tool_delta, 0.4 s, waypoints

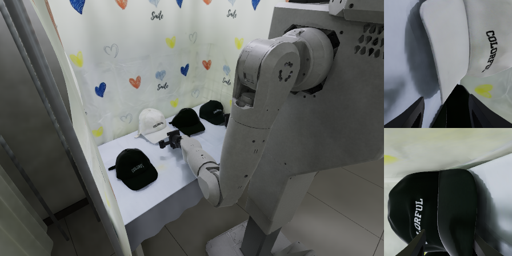R 244 784 1280, -30 28 91, 7 96 -27, 45. L -139 765 1021, -50 37 79, -20 -93 31, 47. Base. Camera 826, 0 56 83, 100 0 0

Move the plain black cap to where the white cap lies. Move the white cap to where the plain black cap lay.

R458520433490486495504 L500500500500500500502 B500500500
